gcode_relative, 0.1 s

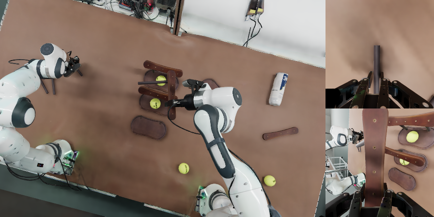R 453 -83 405, -22 66 -72, 23 -68 -69, 40. L 555 604 15, 0 -1 -100, -82 58 0, 19. Camera 367 -64 1436, 6 1 -100, 28 -96 1

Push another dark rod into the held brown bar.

T1 G91 G1 X0.0 Y0.0 Z0.0 A0.0 B0.0 C0.0 S0.0
T2 G91 G1 X0.3 Y0.3 Z-0.4 A0.0 B0.0 C0.0 S0.0
